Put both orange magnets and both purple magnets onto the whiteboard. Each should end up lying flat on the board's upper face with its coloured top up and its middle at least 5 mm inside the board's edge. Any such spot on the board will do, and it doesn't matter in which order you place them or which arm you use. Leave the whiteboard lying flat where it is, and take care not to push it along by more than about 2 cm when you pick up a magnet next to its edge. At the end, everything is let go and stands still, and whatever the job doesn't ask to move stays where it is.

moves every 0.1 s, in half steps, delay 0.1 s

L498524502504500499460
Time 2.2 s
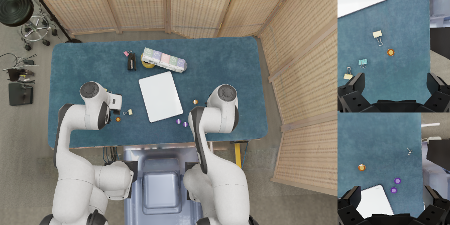C579 R549782305499600498495498400085e546698188 L424785306499600496496496400085e421698190

L496546501508500497460
L494574501508500497460
L492594497504500497472
L491602495500500498486
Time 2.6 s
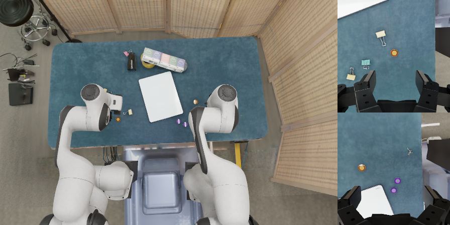C579 R549782305499600498495498400085e546698188 L424789307500600500496500400050e421698191

L488604497
L488604500
L486606502
L483606504
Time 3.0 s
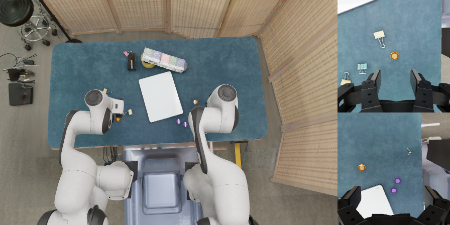C579 R549782305499600498495498400085e546698188 L423802307500600501496501400042e421696195

L484606502
L482606502
L482606502
L482606500
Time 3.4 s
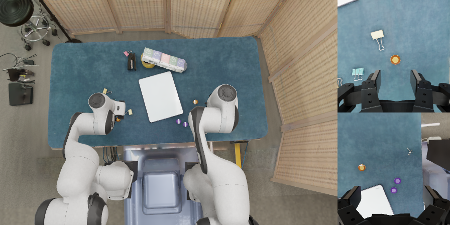C579 R549782305499600498495498400085e546698188 L423816307501600501496501400042e421693205

L482606500
L482606500
L482604500
L482582498
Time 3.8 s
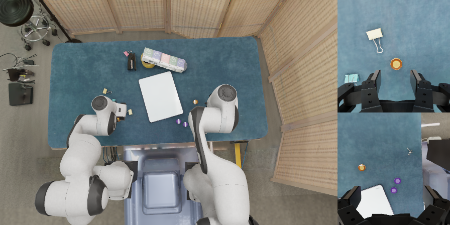C579 R549782305499600498495498400085e546698188 L422829308501600501496501400042e422691219

L484574496
L484564496
L486556498
L486552498
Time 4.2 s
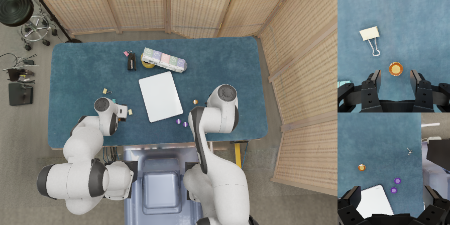C579 R549782305499600498495498400085e546698188 L421839308501600500496500400042e422690232

L486538498
L488534498
L488530500
L488530502
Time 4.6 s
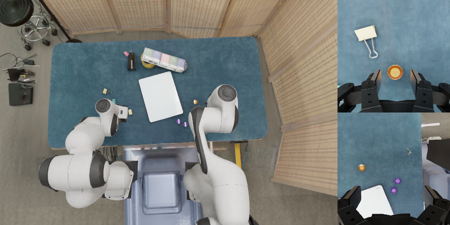C579 R549782305499600498495498400085e546698188 L421843307501600500496500400042e422691238

L488532502
L488534500
L488530500
L488524502
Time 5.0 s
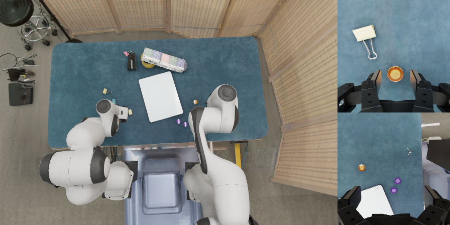C579 R549782305499600498495498400085e546698188 L421845307501600500496500400042e422692241

L488518502
L489514505
L489512505
L490512503
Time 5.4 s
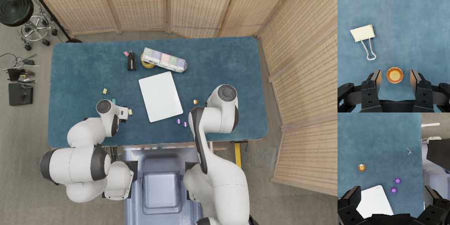C579 R549782305499600498495498400085e546698188 L421847307501600500496500400042e422692243

L490512503
L492512501
L494510501
L498506502
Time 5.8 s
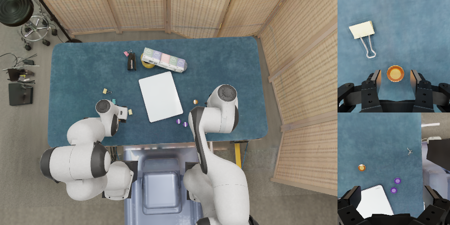C579 R549782305499600498495498400085e546698188 L419848308501600499496499400042e421692245

hold
hold
L500496500
L500496500
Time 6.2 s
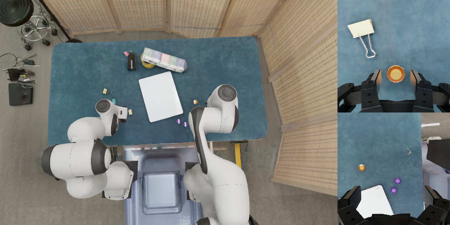C579 R549782305499600498495498400085e546698188 L419849308500600499496499400042e421693247

L500496498
L500496498
L500496498
L500496498
L500496498
L500496498
L500496498
L500496498
L498504498
L494510497
L492516497
L493518495
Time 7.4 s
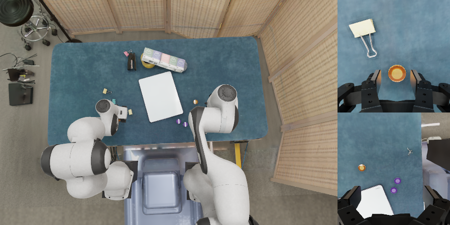C579 R549782305499600498495498400085e546698188 L419849308500600500496500400042e421693247

L495524493
L499530494
L501534494
L501534494
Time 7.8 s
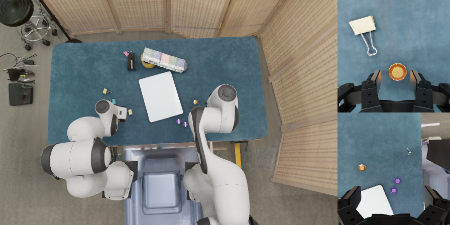C579 R549782305499600498495498400085e546698188 L418850308500600500496500400042e421693248

L501528494
L501522496
L500516498
L500514500
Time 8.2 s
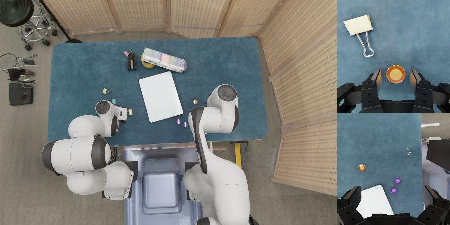C579 R549782305499600498495498400085e546698188 L418852308500600500496500400042e421694251

L500512500
L500512500
L502510500
L502508502
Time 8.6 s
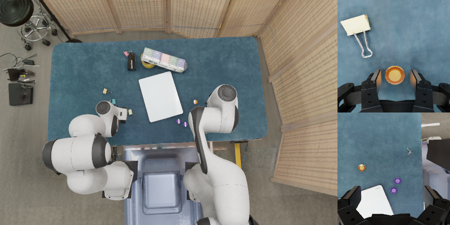C579 R549782305499600498495498400085e546698188 L418853307500600499495499400042e421695252

L501504504
L501500504
L501498504
hold
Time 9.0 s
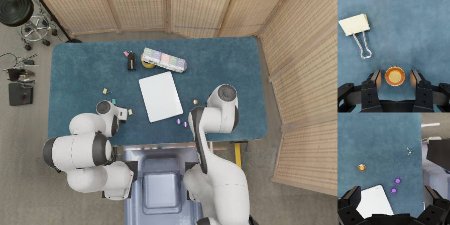C579 R549782305499600498495498400085e546698188 L418854308500600499495499400042e421695254

hold
hold
hold
hold
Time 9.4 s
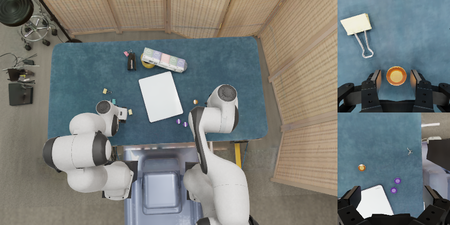C579 R549782305499600498495498400085e546698188 L418854308500600499495499400042e421695254

hold
hold
hold
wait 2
L500498498500500500460
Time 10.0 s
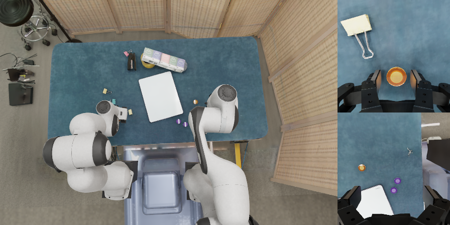C579 R549782305499600498495498400085e546698188 L418854308500600499496499400042e421695254

L500500498500500500460
L500500498500500500460
L500500498500500500473
L500500498500500500473
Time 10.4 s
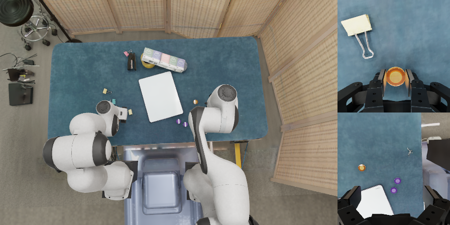C579 R549782305499600498495498400085e546698188 L418854308500600499496499400027e421695253

L500500498500500500473
L504476499
L508452499
L533444506
L556438517
L578450522
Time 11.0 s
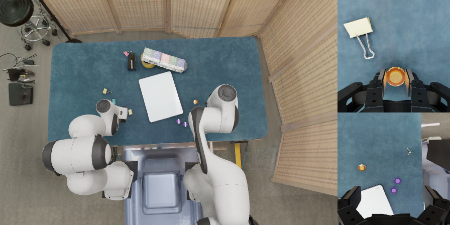C579 R549782305499600498495498400085e546698188 L420851308501600498495498400027e421694250

L592468526
L595482526
L595492528
L595498530
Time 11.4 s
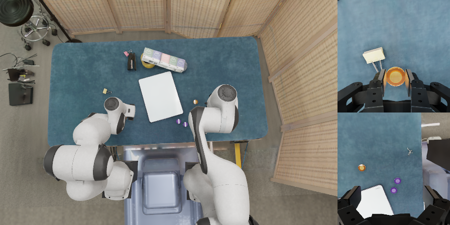C579 R549782305499600498495498400085e546698188 L432846311501600500494500400027e424692245

L593502532
L592506534
L592510534
L594512536
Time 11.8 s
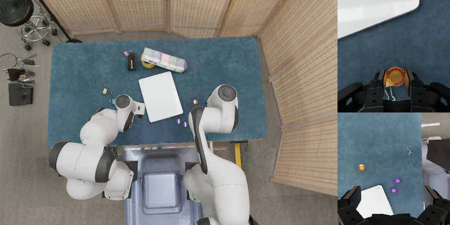C579 R549782305499600498495498400085e546698188 L445844315501600501494501400027e427693246

L594514536
L594514536
L588514535
L563512528
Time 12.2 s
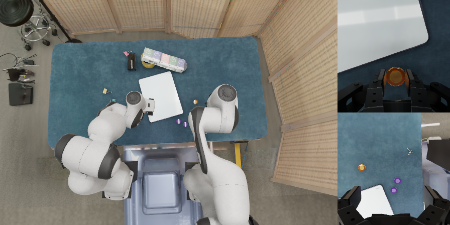C579 R549782305499600498495498400085e546698188 L459844318502600500495500400027e430694250

L553518527
L545520524
L541522523
L540522521
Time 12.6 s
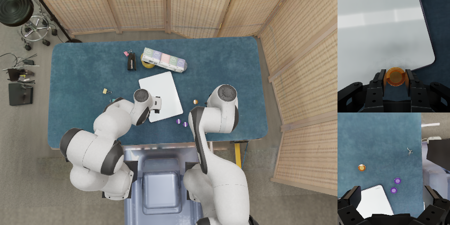C579 R549782305499600498495498400085e546698188 L467845321502600500495500400027e433696254

L530526518
L518528514
L511530511
L506530513
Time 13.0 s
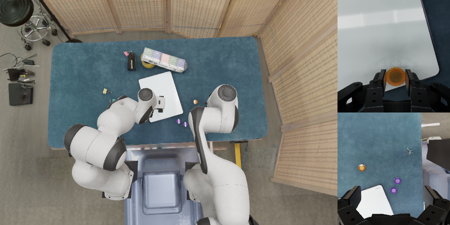C579 R549782305499600498495498400085e546698188 L471847322502600499495499400027e435698258

L506530513
L506524515
L506520517
L506514517
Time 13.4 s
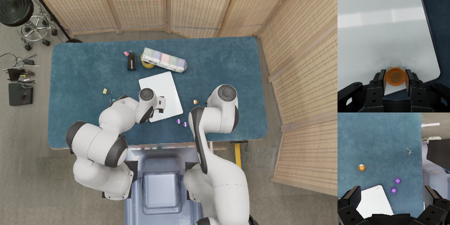C579 R549782305499600498495498400085e546698188 L472850322502600497495497400027e435699260

L504512517
L504510517
L504510515
L504510513
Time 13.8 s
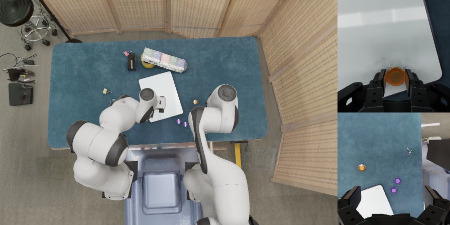C579 R549782305499600498495498400085e546698188 L472851322501600498495498400027e436700261

L505512509
L505510507
L503506504
hold
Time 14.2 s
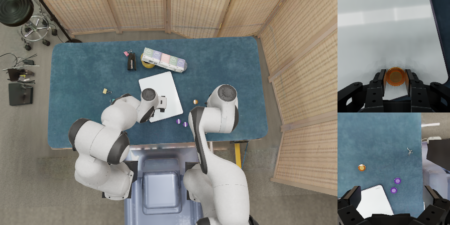C579 R549782305499600498495498400085e546698188 L473852324500600499496499400027e437701263

hold
hold
hold
R490522499502500498460 L498498500500500500515
R482544496502500496460 L498496500500500500515
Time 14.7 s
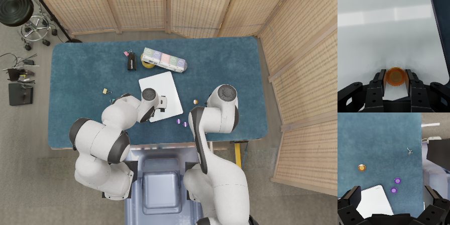C579 R549782305499600498495498400084e546698188 L473853324500600499496499400027e437701263

R470568494502500496460 L498472500500500500515
R463586491502500498474 L496446498500500500510
R457594491500502500489 L485422492
R455596490 L472400482
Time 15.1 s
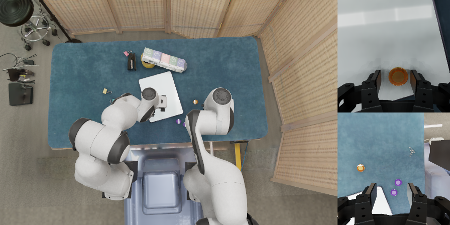C579 R547790305501600500496500400043e545698188 L473851325500600500496500400042e436700262

R453596492 L455392472
R452596494 L441394460
R452596496 L426404448498502498540
R452596494 L419416439498502498540
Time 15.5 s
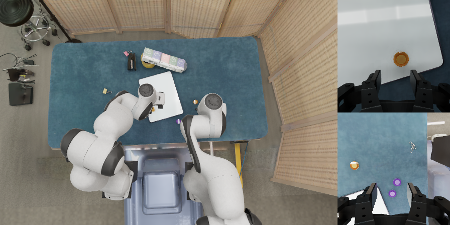C579 R541802303501600500496500400042e546697191 L469838326499600501496501400042e433695252

R452596494 L415422437496500498540
R452598494 L415426437496500498531
R453598492 L417428439497500496520
R453598492 L419428439497502496509
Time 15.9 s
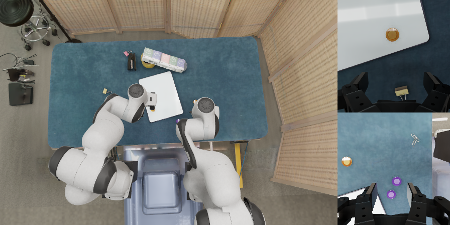C579 R536815303501600500496500400042e546694199 L458828322498600501496501400081e427691237

R455598492 L421430440
R455598492 L423430440499502494500
R457600493 L425432440499502494500
R459602491 L425432438499502494500
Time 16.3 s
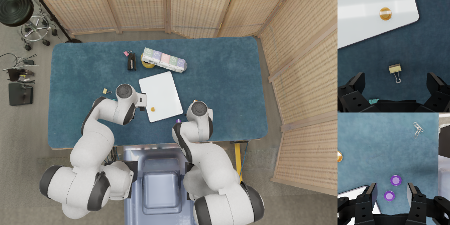C579 R531827302501600501496501400042e544691212 L446819318498600500496500400085e423690223

R465606492 L427434438499502494500
R471604490 L429436439
R477580493 L448454447
R485566494 L454460450
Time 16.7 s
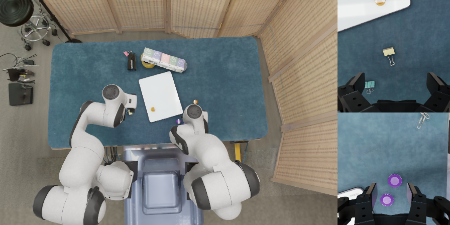C579 R527840301500600500496500400042e542690227 L436809314499600500497500400085e420692210

R490550499 L460468453
R493538505 L459472455
R493532505 L461476459
R495524505 L467478462
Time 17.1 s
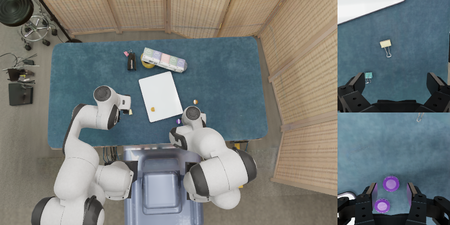C579 R526846300500600499495499400042e541692237 L430804312500600500498500400085e419694202

R495518505 L473482462
R495514505 L476484463
R495510505 L478486463
R495510505 L478488465
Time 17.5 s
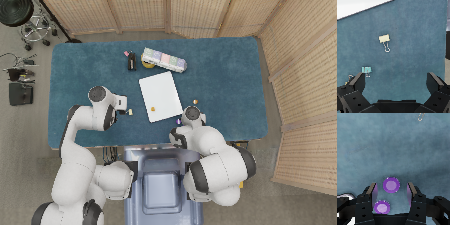C579 R525848300500600499495499400042e541692240 L426801310500600500498500400085e418695199

R498510504 L482490466
R498510502 L486494468
R498506500 L492496469
R498504500 L494498471
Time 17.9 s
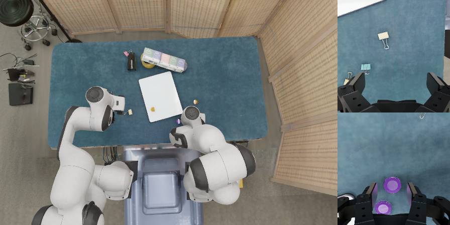C579 R525849301500600499494499400042e541692242 L425800310500600501498501400085e418695197

L496500471
R498500500 L496500471
R498500500 L495500473
L498498482
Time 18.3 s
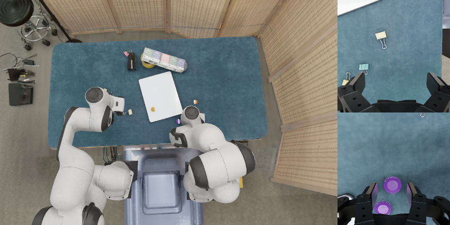C579 R525850301500600499494499400042e541693243 L424800308500600499496499400085e418696196

L502498488
L502498496
L504500501
L505502505
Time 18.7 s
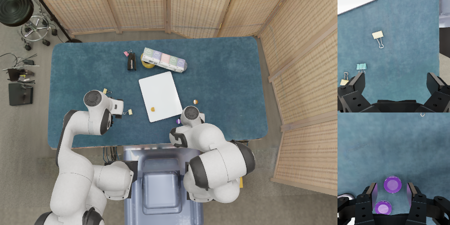C579 R525850301500600499494499400042e541693243 L423799305500600500495500400085e418698192

L505502505
L503502504
L503502504
L503504504
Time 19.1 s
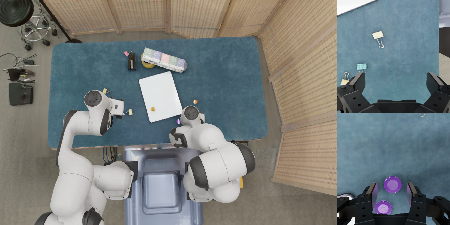C579 R525850301500600499494499400042e541693243 L423799305500600501495501400085e418698192

L503504504
L503504504
L503502504
L501502506
L501500506
L499498506
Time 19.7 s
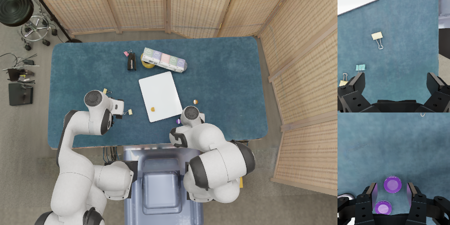C579 R525850301500600499494499400042e541693243 L424800305501600500495500400085e418697192

L499498506
L499498506
R500506498 L499498504
R500512498
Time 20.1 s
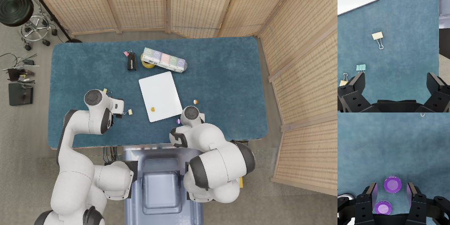C579 R524850301500600499495499400042e541693243 L424800306501600500495500400085e419697193

R502518498
R504520497
R506522499
R508524499
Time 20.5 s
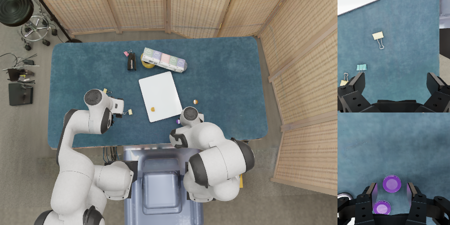C579 R524851300500600499495499400042e541694246 L424800306501600500495500400085e419697193

R510520501
R510514503
R507508505
R505502507
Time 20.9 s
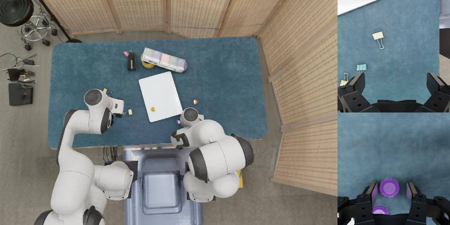C579 R524854299500600499495499400042e541695249 L424800306501600500495500400085e419697193

R505500509
R503500508
R501500504
hold
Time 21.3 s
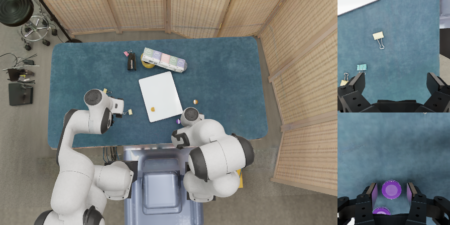C579 R525854300500600499494499400042e541695250 L424799306501600500495500400085e419697193

hold
hold
hold
hold
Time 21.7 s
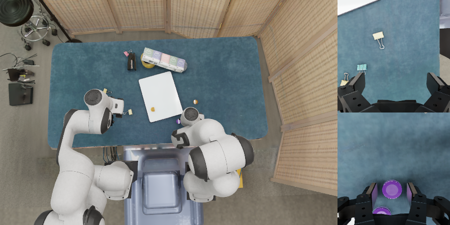C579 R525854300500600499495499400042e541695250 L424799306501600500495500400085e419697193

R502502500500500500460
R502502500500500500460
R502502500500500500460
R500502500500500500473
